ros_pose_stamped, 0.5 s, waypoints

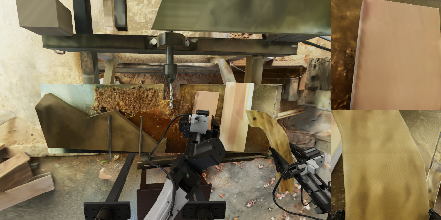R 349 -462 123, 59 25 -77, 34 -94 -4, 61. L 449 -181 51, 56 -28 -78, -9 -96 28, 93. Camera 579 -41 637, -17 -1 -99, 0 -100 1
right_pose: {position: {x: 0.3488, y: -0.4620, z: 0.1230}, orientation: {x: -0.928, y: -0.155, z: -0.330, w: 0.078}}
right_gripper: {position: 0.0609}
left_pose: {position: {x: 0.4490, y: -0.1811, z: 0.0513}, orientation: {x: 0.943, y: -0.003, z: 0.298, w: 0.147}}
left_gripper: {position: 0.0925}

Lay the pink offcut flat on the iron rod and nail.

right_pose: {position: {x: 0.3487, y: -0.4628, z: 0.1229}, orientation: {x: -0.926, y: -0.156, z: -0.334, w: 0.077}}
right_gripper: {position: 0.0438}
left_pose: {position: {x: 0.4431, y: -0.1805, z: 0.0318}, orientation: {x: 0.946, y: -0.019, z: 0.294, w: 0.138}}
left_gripper: {position: 0.0940}
